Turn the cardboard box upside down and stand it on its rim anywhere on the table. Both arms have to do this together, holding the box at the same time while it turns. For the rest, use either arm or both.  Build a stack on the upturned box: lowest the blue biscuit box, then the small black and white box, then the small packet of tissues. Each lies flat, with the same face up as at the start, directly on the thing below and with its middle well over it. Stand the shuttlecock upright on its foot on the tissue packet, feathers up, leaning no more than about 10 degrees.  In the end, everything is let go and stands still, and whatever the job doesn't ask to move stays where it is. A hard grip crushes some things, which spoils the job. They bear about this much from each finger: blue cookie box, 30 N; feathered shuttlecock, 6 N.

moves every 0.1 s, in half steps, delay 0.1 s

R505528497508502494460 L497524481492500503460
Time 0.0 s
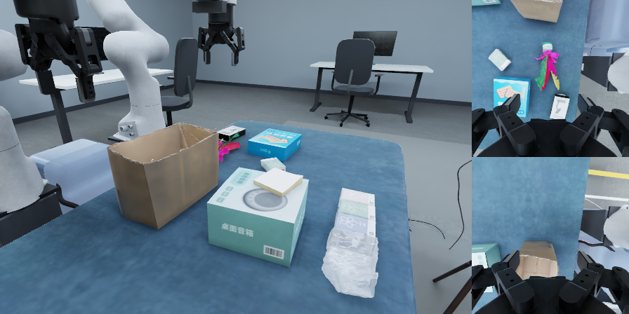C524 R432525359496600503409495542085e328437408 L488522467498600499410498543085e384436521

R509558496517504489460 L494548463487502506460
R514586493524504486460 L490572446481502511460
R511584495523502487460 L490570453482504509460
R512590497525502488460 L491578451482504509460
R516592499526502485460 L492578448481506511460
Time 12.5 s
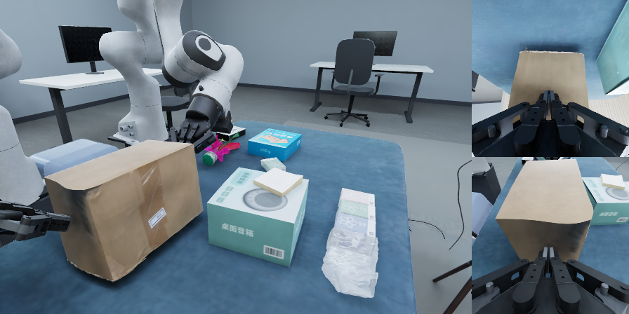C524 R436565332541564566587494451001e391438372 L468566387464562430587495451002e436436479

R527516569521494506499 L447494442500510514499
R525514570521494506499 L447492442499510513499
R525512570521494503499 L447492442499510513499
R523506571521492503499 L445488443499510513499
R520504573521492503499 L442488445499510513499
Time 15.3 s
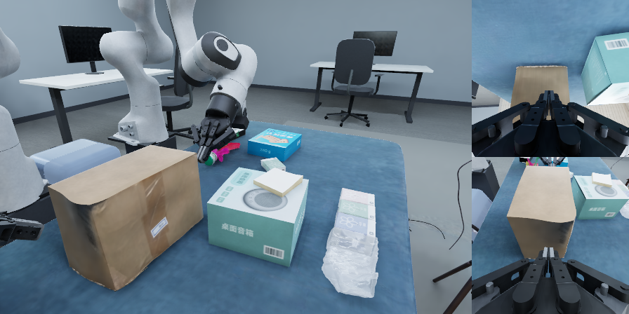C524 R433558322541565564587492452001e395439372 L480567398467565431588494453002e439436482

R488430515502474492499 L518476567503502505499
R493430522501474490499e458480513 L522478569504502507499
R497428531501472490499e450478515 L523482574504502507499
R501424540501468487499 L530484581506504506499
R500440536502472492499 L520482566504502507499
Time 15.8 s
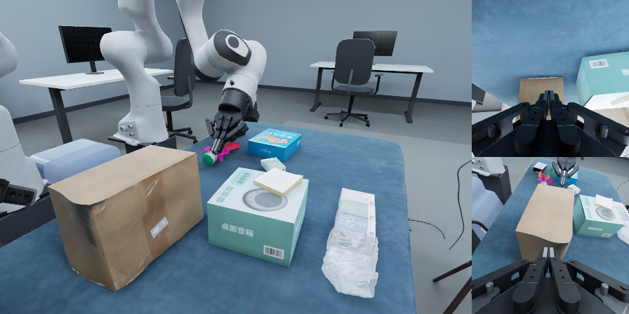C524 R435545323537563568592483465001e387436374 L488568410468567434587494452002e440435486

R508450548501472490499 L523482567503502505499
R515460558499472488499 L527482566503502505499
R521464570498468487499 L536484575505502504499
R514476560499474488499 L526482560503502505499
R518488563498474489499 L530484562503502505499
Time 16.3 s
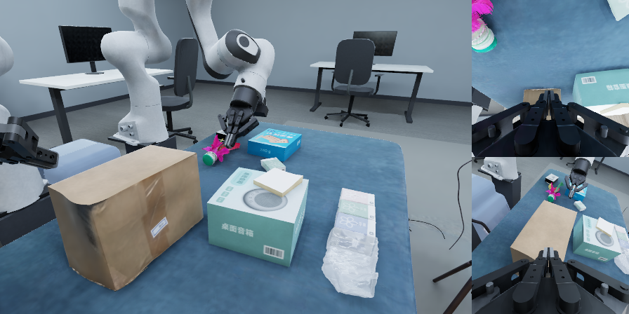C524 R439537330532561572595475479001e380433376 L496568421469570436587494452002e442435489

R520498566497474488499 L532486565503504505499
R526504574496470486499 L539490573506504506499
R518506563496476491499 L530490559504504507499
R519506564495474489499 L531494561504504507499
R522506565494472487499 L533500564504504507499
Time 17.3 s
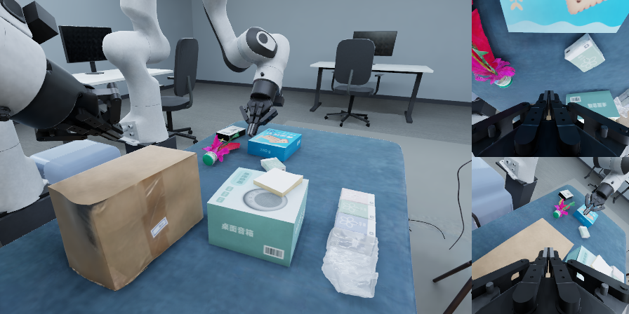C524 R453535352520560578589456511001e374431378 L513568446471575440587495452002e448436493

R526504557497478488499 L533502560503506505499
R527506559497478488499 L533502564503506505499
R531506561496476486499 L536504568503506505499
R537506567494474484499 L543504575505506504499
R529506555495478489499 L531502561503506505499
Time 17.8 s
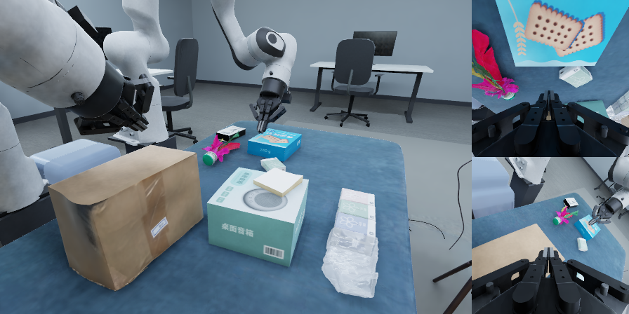C524 R459535361514560578583449524001e375431379 L521569456472577443587496451002e452438494

R532506555495478489499 L533502564503506505499
R535506556494476487499 L536502568504506507499
R543508560494472484499 L542504578506506506499
R534510547493478490499 L532502563504506507499
R537512548493476490499 L534504566503506505499
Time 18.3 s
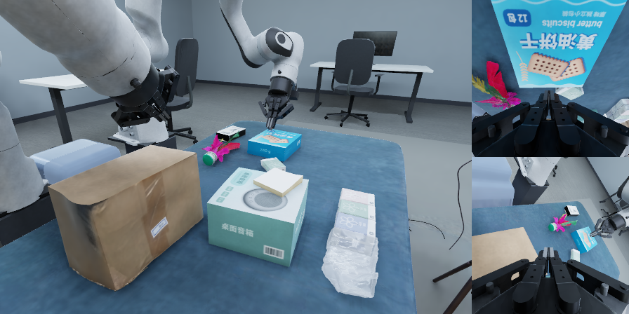C524 R467534374508561579571441538001e378431382 L530570469473580446587496451002e457441495

R539514551492476488499 L537504569505506504499
R546512558493472486499 L543504579505506504499
R536514546493478490499 L531502564504506507499
R538514547492476491499 L533504567504506507499
R541514550491474489499 L537506569504506507499
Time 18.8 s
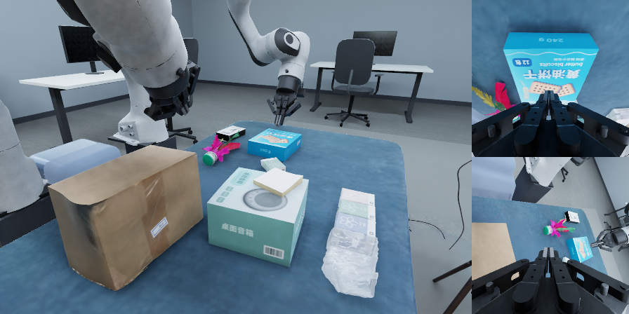C524 R474534385503562578559435549001e383432385 L539571481474582449587496450002e463445496

R546514558491472487499 L543506579506506506499
R538514547493478490499 L532504565504504507499
R541516550492476488499 L533512567504504507499
R543516553491474487499e540514524 L534520569504504507499
R549514559492472484499 L537526574504506507499
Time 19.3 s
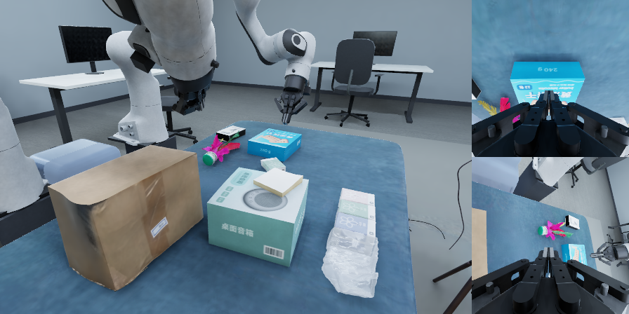C524 R481534395497565576544432559001e388434390 L547573492475584452586497450002e469449498

R554512567492468484499 L526520557503506508499
R558512569492466484499 L511512538500504507499
R557514563492468484499 L499504520500504507499
R558516565492468484499 L492498510500504507499
R557518568492468484499 L488492508498504508499
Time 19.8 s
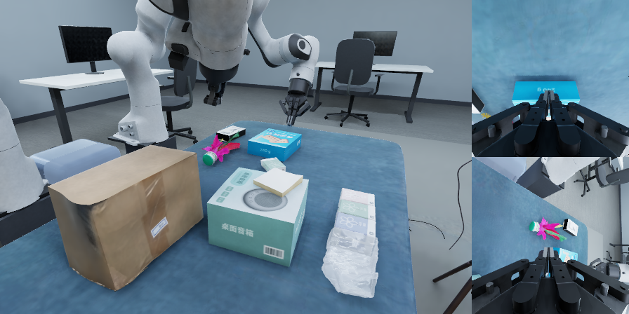C524 R490534409492568573523430568001e394436395 L553577499475585453586497449002e474454499

R556518566492468484499 L488492508498504508499
R557516568491468482499 L491494508499502506499
R561516570491468482499 L494498509
R559516566492468484499 L496500505
R560516568492468484499
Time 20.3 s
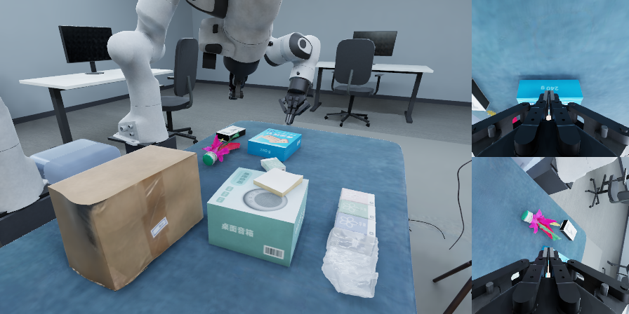C524 R500534422487573568500432573001e400440401 L551576500472584453585499448002e475455500

R563518569491468482499 L499500496
R559518566492468484499 L501500494
R562520567491468482499e553544525 L502500496
R563524569491466482499e556548525
R558526562491468482499
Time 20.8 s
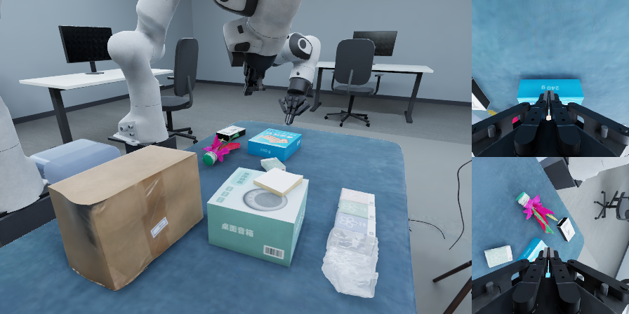C524 R509534437484577562477436573001e407445407 L551576500471584453585499447002e475455500

R556544551489466483499
R554562545488466482499
R549570537489468483499
R540586524489466483499
R531598513488466482499
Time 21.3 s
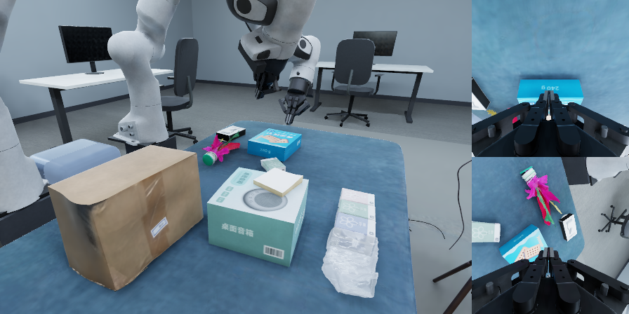C524 R517539449483580557457442569001e414452412 L551576500472584453585499448002e475455500

R524598503489466483499
R515602497488466482499
R510600493488466482499
R508596490489468483499
R504570492491476489499
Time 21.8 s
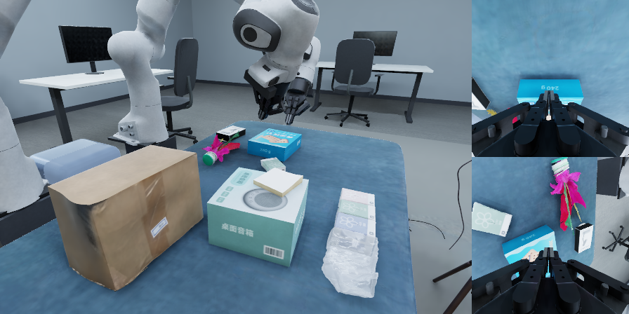C524 R521557451483585550435452560001e420460417 L551576500472584453585500448002e475455500

R502562492492482491499
R503552493493484493499
R501550494493486493499
R498548494494486494499
R498544494492488496499e513514494
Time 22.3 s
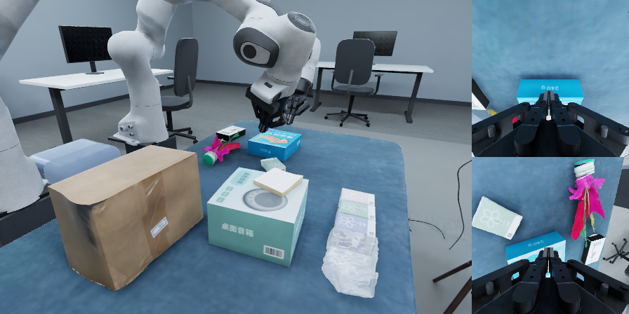C524 R522567451484587546426458553001e422463418 L551576500472584453585500448002e475455500

R496538493493490497499
R496534493494492499499
R496532491496492498499
R497532488496492498499
R495530489497492499499
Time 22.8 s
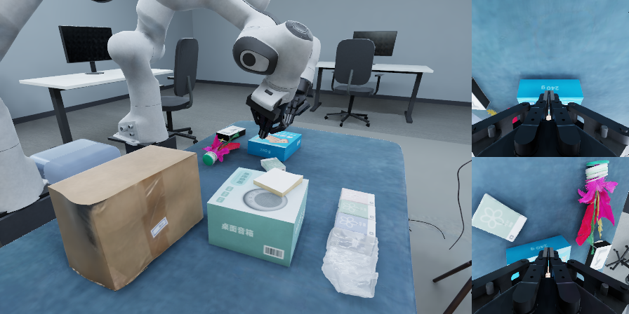C524 R522572452485589544423462550001e423465419 L551576500472584453585500448002e475455500

R493524490496494501499
R494518492
R494514492
R494512492
R494512492
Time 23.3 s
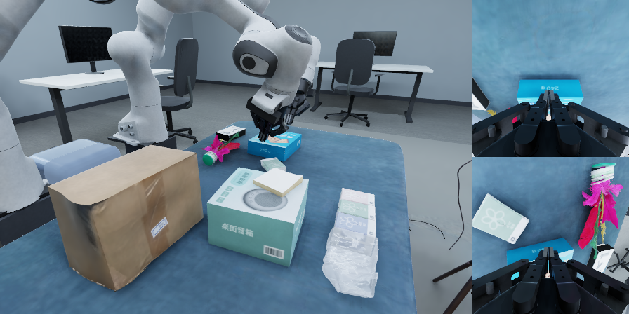C524 R522574451485589543421463549001e423466419 L551576500472584453585500448002e475455500

R496510493
R497508495
R499504498
hold
hold
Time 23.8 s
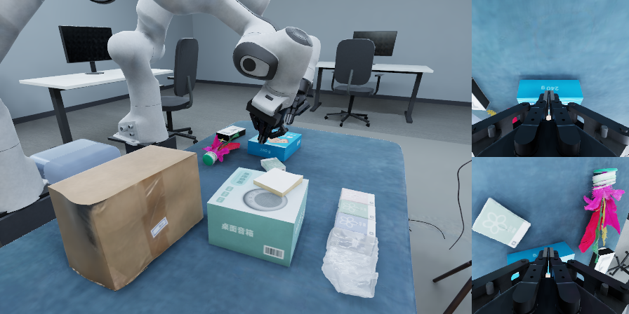C524 R521575450484589542421463548001e424466418 L551576500472584453585500448002e475455500

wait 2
R501526502 L494526492
R501550502500504500499 L492552484
R499566503 L489566481
R501570504 L487572477498502501499
R506552513 L488554475
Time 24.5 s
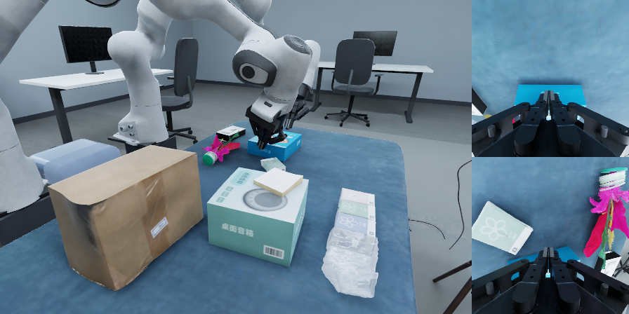C524 R521581450484590541421464549001e425468419 L551582499471584455585501447002e476457499

R514530522 L488536475
R523510528506502498499 L487516473
R528498532506502498499 L487504473495500496499
R533492538508502497499 L481498465493500497499
R532490544509504496499 L475494459490500499499
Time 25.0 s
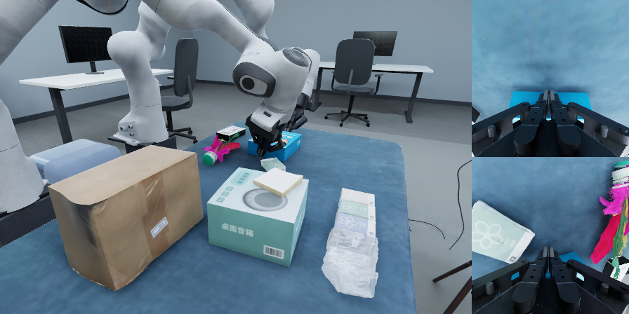C524 R521587452484590540421464550001e427472420 L549588495469584455585503447002e478459498

R530490545511504498499 L472490454488500501499
R527490544509506496499 L467488450488500503499
R529490543511506495499 L463488448486502504499
R529488548511506495499 L459486443484502506499
R529444548511506495499 L459442443486502504499
R529400548511506495499 L459396443486502504499
R526356543511504495499 L457354440486502504499
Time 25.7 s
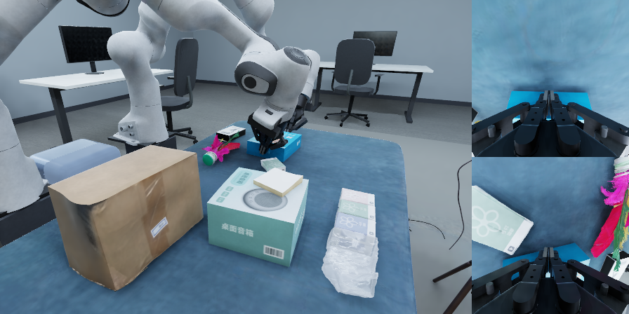C524 R523585455485590541421464550001e427472420 L549587494470584455585502447002e477458497

R522366543511504495499 L448368441486502507499
R512352540509502496499 L439356437485502510499
R492356520509502499499 L419362419487502513499
R488390522509502499499e464446483 L418396420487502513499
R474388505508504497499e454432475 L407392404487504513499
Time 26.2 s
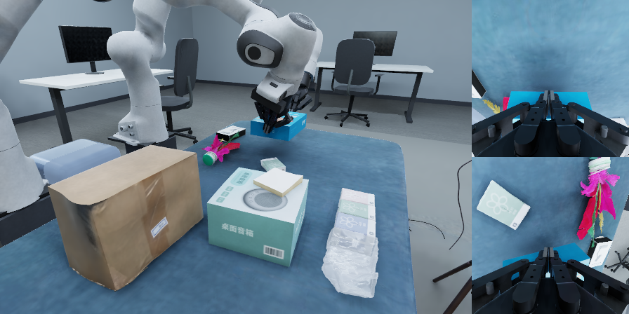C524 R525566453486590542421464549001e423464417 L550567492473585455585499447002e469449499

R480416516508504497499 L411422413487504513499
R467426505509504499499 L399434404487504516499
R461434495509504499499 L390442393488504515499
R467448505511504498499 L398456405488504515499
R464446497511502498499 L395454397487504513499
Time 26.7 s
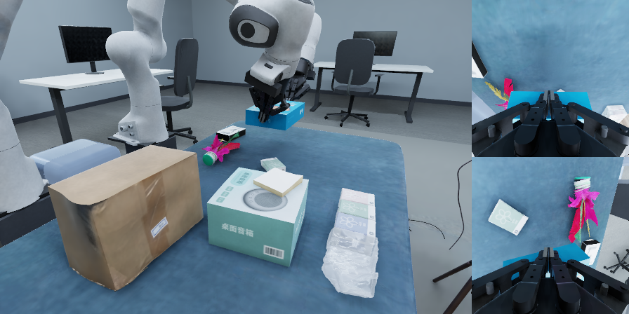C524 R520556445486590541421465550001e417456413 L545557484472585455585500447002e460442498

R462448490512502497499 L391458390489504512499
R472454502511500495499 L401464403488504511499
R468454492511500495499 L396466394489504509499
R464454486510500493499 L391466388489504509499
R473458499510500493499 L401470403489504509499
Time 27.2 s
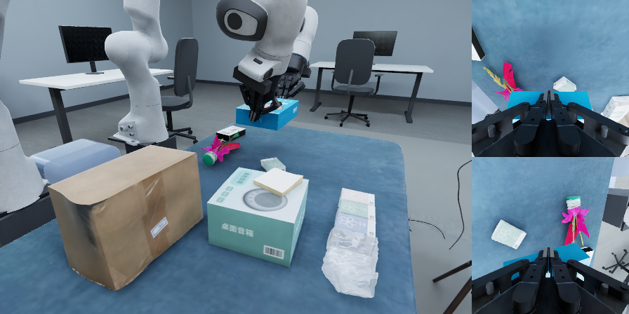C524 R513553437485590541422463551001e412450409 L538553476471584454585501447002e454439498

R487460516512500492499 L414474418489504509499
R482460509512500492499 L409472414491504508499
R473458496512500492499 L400470401491502508499
R464456478510500493499 L391468383491502508499
R474458491511500491499 L399470396491504508499
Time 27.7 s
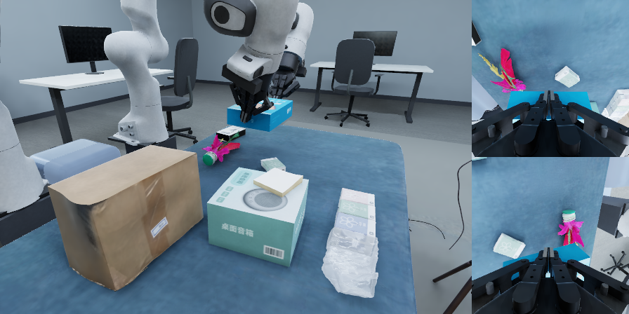C524 R506551428484590541422463551001e407445406 L531552467471584455585501447002e447436498

R486460512511500491499 L414472418491504508499
R485460510511500491499 L410472416491502508499
R476460497511500491499 L401472405491502508499
R467458479511500491499 L391470388491502508499
R476460489511502491499 L402472400491502508499
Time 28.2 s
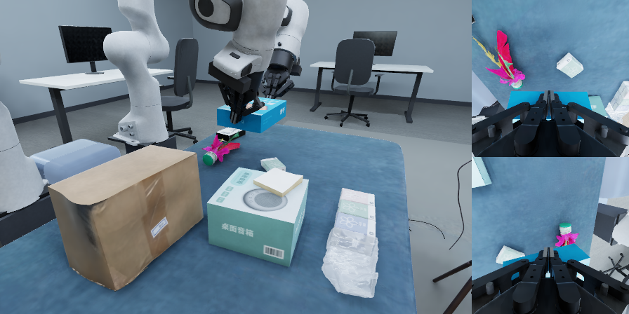C524 R499549419483590541422463551001e402441402 L524550458471584455584501446002e442433499

R489462509511502491499 L415474420489502509499
R487460509511502491499 L412474419489502509499
R478460496511500491499 L403472406489500509499
R467458476509500492499 L392470389489500509499
R477460487511500491499 L402472400489500509499
